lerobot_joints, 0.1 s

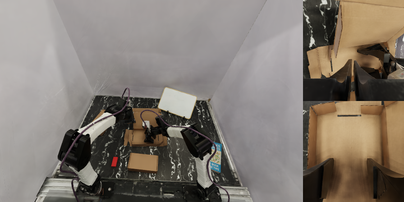R joints 33 122 68 6 -47 -38, 335 43 21, -2 86 -51, 100 2 0, 64. L joints -19 98 74 -28 8 -31, 392 125 139, 54 -33 -78, 3 -91 41, 2. Camera -104 6 887, 68 0 -73, 3 -100 3
{"right_j1.pos": 33.0, "right_j2.pos": 121.9, "right_j3.pos": 68.1, "right_j4.pos": 6.4, "right_j5.pos": -46.9, "right_j6.pos": -38.1, "right_grip.pos": 72, "left_j1.pos": -19.0, "left_j2.pos": 97.6, "left_j3.pos": 73.5, "left_j4.pos": -27.6, "left_j5.pos": 7.9, "left_j6.pos": -31.2, "left_grip.pos": 2}

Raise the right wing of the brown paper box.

{"right_j1.pos": 33.3, "right_j2.pos": 122.4, "right_j3.pos": 68.1, "right_j4.pos": 5.1, "right_j5.pos": -45.4, "right_j6.pos": -38.5, "right_grip.pos": 72, "left_j1.pos": -21.3, "left_j2.pos": 99.5, "left_j3.pos": 77.1, "left_j4.pos": -28.5, "left_j5.pos": 4.6, "left_j6.pos": -33.3, "left_grip.pos": 3}
